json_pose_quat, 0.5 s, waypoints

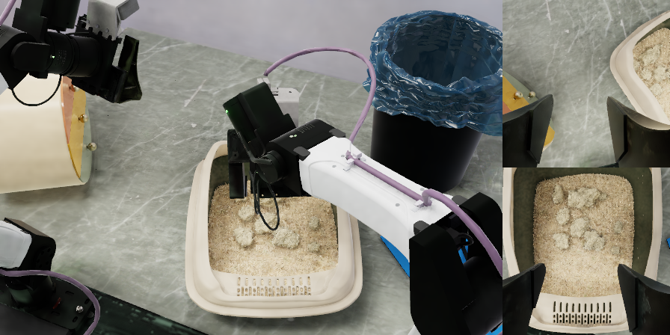R 236 -29 181, 64 26 -72, 39 -92 1, 85. L 273 249 276, 78 -20 -60, -25 -97 0, 60. Camera -368 -250 903, 63 27 -73, 38 -92 -2
{"right": {"position": [0.236, -0.029, 0.181], "rotation": [0.067, -0.909, -0.188, -0.366], "gripper": 0.085}, "left": {"position": [0.273, 0.249, 0.276], "rotation": [0.056, 0.886, -0.110, 0.446], "gripper": 0.060}}

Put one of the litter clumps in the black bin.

{"right": {"gripper": 0.084}, "left": {"position": [0.275, 0.247, 0.277], "rotation": [0.063, 0.884, -0.112, 0.449]}}
